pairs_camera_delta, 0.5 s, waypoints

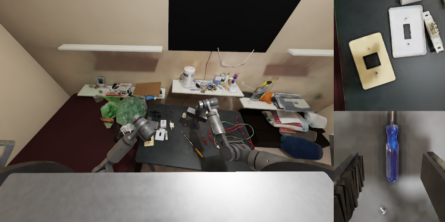R 261 83 1016, 13 41 90, 88 38 -29, 40. L -119 113 829, 9 24 97, 98 17 -14, 96. Base. Camera 953, 0 -61 -79

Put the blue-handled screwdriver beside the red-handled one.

R: position x=+0 y=+19 z=+23 rotation rx=-6.6 ry=-2.7 rz=+2.0 grip=-2 | L: position x=+0 y=+0 z=+0 rotation rx=+0.1 ry=+0.1 rz=+0.1 | base forward=+0 left=+0 turn_left=+0.0
